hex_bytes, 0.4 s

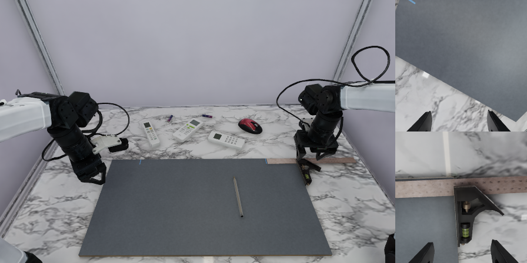R 338 575 545, 0 99 10, 100 0 -3, 58. L -282 533 448, 14 99 10, 54 1 -84, 55. Camera 656, -1 65 76, 100 1 0

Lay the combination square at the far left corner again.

80882F8777FE7B580B622800800800800800800682
